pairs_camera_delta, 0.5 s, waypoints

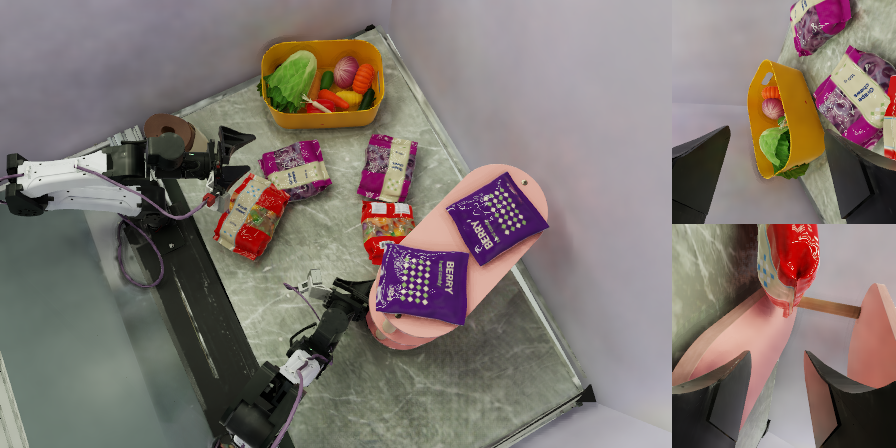R 90 147 1297, 46 -70 55, 18 -53 -83, 46. L -196 -152 1215, 94 -3 33, -23 69 69, 84. Camera 1372, 0 -29 -96

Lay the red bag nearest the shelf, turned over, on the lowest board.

R: position x=+3 y=-9 z=-6 rotation rx=+0.5 ry=+1.5 rz=-0.5 grip=-1 | L: position x=+0 y=+0 z=+0 rotation rx=-0.4 ry=+0.0 rz=-0.2 grip=+1
